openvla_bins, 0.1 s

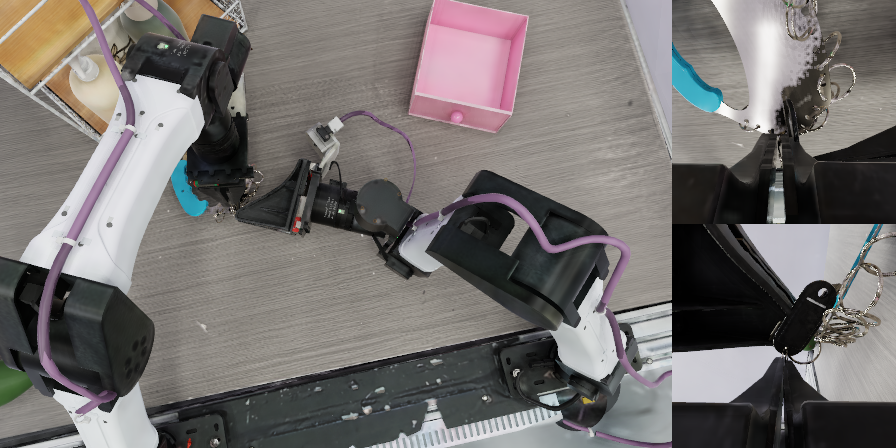R -123 -16 664, -97 -23 2, -1 11 99, 2. L -148 -42 670, -2 27 96, 100 -7 4, 2. Camera 745, 1 -17 -99

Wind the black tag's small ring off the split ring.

128 128 128 128 128 128 0 129 127 128 128 128 128 0
